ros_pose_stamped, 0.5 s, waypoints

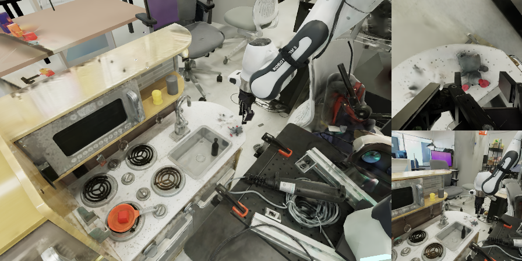R 520 -225 92, -1 0 -100, -76 65 1, 51. Camera 204 388 755, 46 -47 -75, -71 -70 0
pose: {position: {x: 0.5202, y: -0.2248, z: 0.0919}, orientation: {x: 0.416, y: -0.909, z: -0.001, w: 0.004}}
gripper: {position: 0.0513}

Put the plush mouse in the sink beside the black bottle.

pose: {position: {x: 0.5229, y: -0.2269, z: 0.0070}, orientation: {x: 0.459, y: -0.889, z: -0.002, w: 0.000}}
gripper: {position: 0.0718}
